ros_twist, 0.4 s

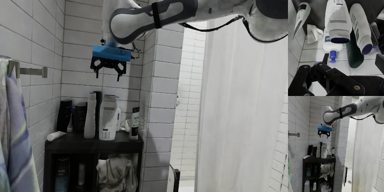R 698 286 297, 51 -15 -84, 36 93 5, 84. Camera -13 529 289, 84 -53 -7, -52 -85 9

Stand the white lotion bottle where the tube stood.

twist: {linear: {x: -0.001, y: 0.003, z: 0.000}, angular: {x: 0.00, y: 0.00, z: 0.00}}
gripper: {position: 0.084}
